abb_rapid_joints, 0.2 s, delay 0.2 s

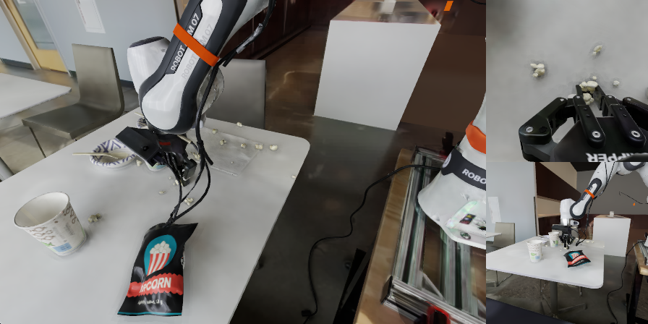R joints 29 41 -8 -105 8 145 114, 593 233 13, -1 0 -100, 99 -14 -1, 24. Camera 173 530 447, 46 -64 -62, -82 -57 -3
MoveAbsJ [29.0,41.1,-7.7,-105.4,8.2,145.1,113.6], vmax, fine, tool0;
g_MoveTo 24.3;

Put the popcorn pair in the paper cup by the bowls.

MoveAbsJ [29.0,38.7,-7.8,-106.2,8.0,143.4,113.4], vmax, fine, tool0;
g_MoveTo 23.8;
